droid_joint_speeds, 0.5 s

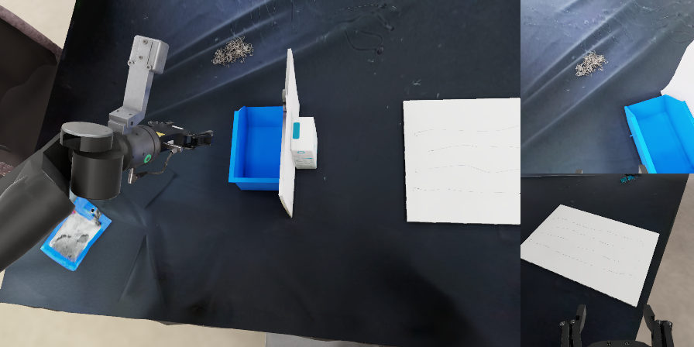R joints -43 16 60 -119 9 26 71, 254 -420 157, 73 32 -61, 39 -92 -1, 70. L joints -78 78 96 -114 -105 39 27, 446 294 148, 49 -13 -86, -27 -96 0, 70. Camera 152 14 858, 29 19 -94, 6 -98 -18

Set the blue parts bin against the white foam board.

[0.00, 0.00, 0.00, 0.00, 0.00, 0.00, 0.00, 0.00, -0.01, 0.00, 0.00, 0.01, -0.01, 0.02, 0.01, 0.00]
